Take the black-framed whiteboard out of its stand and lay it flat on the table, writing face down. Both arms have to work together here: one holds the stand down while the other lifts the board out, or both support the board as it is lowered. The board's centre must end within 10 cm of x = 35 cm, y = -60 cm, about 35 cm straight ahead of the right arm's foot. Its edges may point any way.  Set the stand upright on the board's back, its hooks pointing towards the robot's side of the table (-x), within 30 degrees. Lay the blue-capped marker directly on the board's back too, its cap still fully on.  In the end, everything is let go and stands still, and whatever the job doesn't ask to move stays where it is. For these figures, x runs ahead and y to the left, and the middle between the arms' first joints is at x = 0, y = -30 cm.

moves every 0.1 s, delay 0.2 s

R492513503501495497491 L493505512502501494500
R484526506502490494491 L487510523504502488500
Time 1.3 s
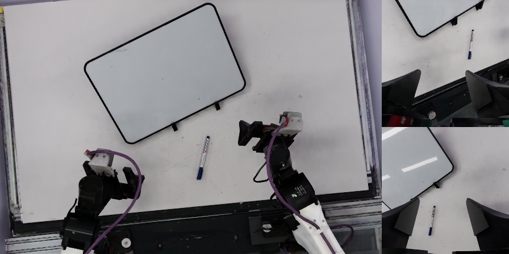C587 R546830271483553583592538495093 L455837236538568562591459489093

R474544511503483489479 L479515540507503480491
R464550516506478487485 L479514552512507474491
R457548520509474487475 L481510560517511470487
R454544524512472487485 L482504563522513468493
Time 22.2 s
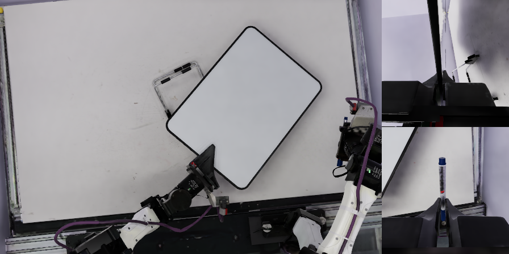C587 R607833257504590543600499494009 L521844252573519565484598490003

R495496505504494502492 L549517485504488492498
R496497505504495502492 L543519487503489493498
R496497504503496502492 L535521490502490493498
R497497504503497502492 L519521498501491494498
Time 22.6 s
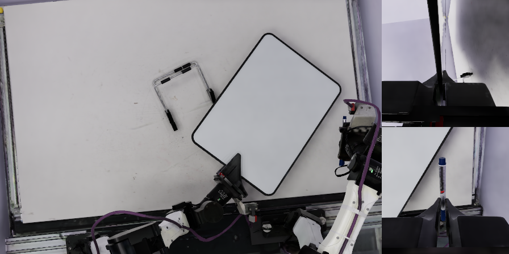C587 R606832257501590544600499499009 L540852245570516569485599492003

R498498503503498501492 L508523505500491495498
R499498503 L497523510500492496498
R500498502 L495523511500493496498
R500498502 L495519509500495496498
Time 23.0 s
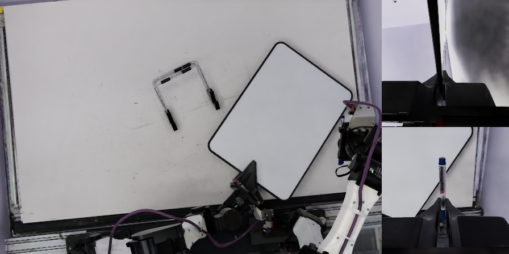C587 R606832258498589545600501502009 L548861242568517571485598491003

R501498502 L496516509500495496498
R501498501 L495513508500496498498
R501499501 L494511508500496498498
L492508508499496501514
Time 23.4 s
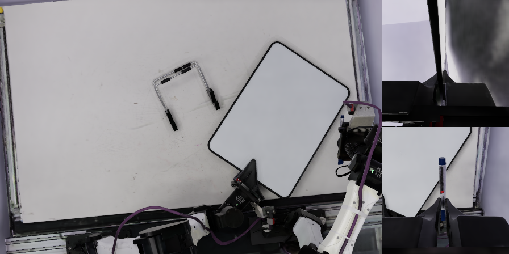C587 R605832258498589546600502502009 L549865243567516572488599490003

L493505508497496503514
R496510512497498499492 L493505509491496508532
R491521524494496499492 L492508509486497514520
R487535539490494499492 L492510509479497519530
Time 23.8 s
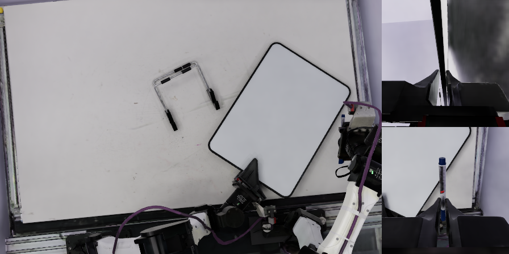C587 R606831259499588547600501502009 L550864243567516573489599489022

R485543550488493498492 L492513509475498523517
R487544555488494497492 L489525507472498527523
R488541556490495496492 L484540503469499532512
R488540556490495495492 L473550494472499532511
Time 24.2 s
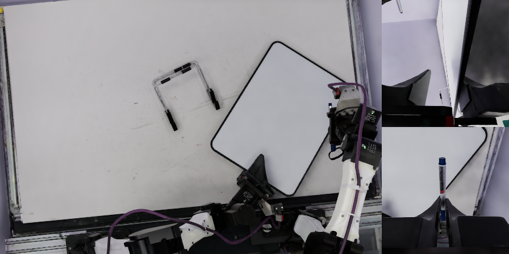C587 R600843272493593536599503514009 L553857246564531570482595474055

R488541554490494495492 L465552486475499530500
R488543548490495495492 L455548476482499524500
R489544540490495496492 L452538470487499518500
R493545524492498496492 L452525466492498512500
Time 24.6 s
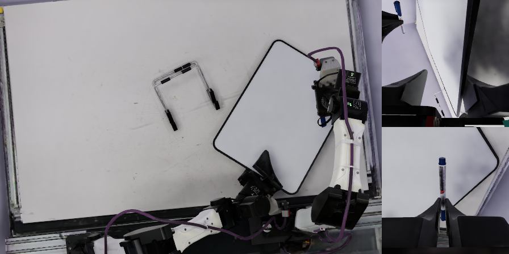C587 R595856290491596527597503523009 L552864245556557560464582456066

R497544512494499497492 L451520464494498510500
R500540502496501497492 L453508463496498509500
R501537498497501497492 L451499467497497509500
R500534493495501497492 L439495477497494510500
